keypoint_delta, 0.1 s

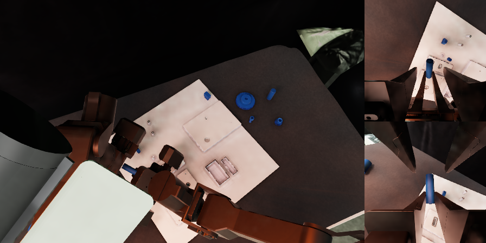R -115 657 156, -71 51 48, 48 -15 86, 12. L -145 619 167, 8 99 13, 48 -15 87, 44. Camera 778, 0 91 42, 100 1 0

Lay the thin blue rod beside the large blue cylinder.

R500500500503499506497501494 L500500500498501497502499504
